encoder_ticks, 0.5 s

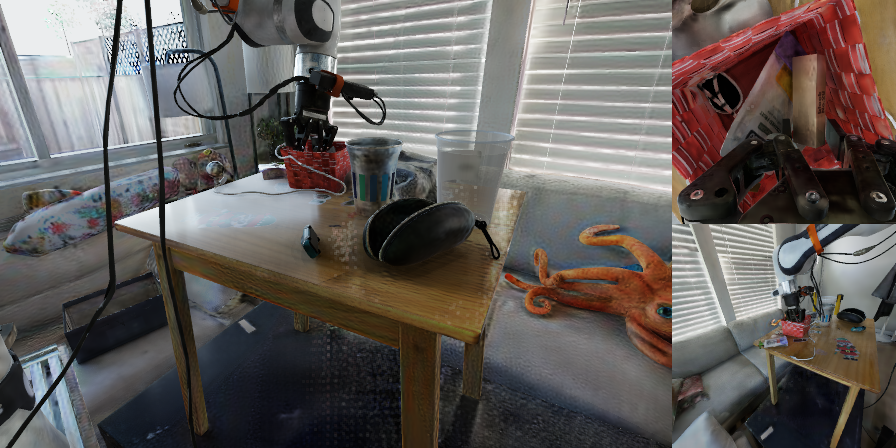R joints 7 25 12 -89 -4 100 -67, 590 174 49, -22 -6 -97, -97 6 22, 37. Camera 105 -446 230, 62 68 -38, 73 -68 -2
2126,2330,2181,1038,1997,3189,1287,37

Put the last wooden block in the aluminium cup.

2126,2334,2181,1047,1998,3179,1286,0
